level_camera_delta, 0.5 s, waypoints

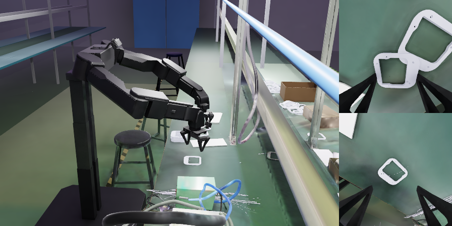R 122 724 1519, 0 100 0, 63 0 -77, 99. L 196 795 1948, 1 100 -6, -86 -2 -51, 85. Camera 809, 0 34 94, 100 0 0

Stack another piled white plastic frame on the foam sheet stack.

R499502501501500501501 L499477500500500500493
